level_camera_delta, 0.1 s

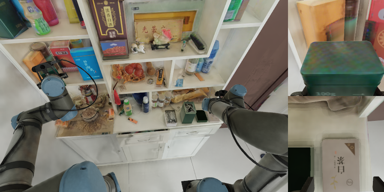R 517 903 578, 0 98 17, 100 0 2, 88. L -522 529 579, -54 47 70, 79 0 61, 79. Camera 972, -2 77 64, 100 2 0

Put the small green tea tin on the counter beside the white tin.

R500500500500500500499 L501498491500500500474
